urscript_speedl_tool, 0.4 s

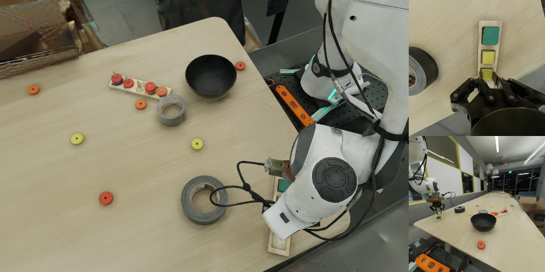R 204 768 138, 0 100 0, 98 0 -22, 31. Camera 795, 0 89 46, 100 0 0

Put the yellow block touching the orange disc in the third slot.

speedl(in_tool([-0.002, -0.001, 0.001, 0.00, -0.01, 0.00]), a=5)
rq_move(97)
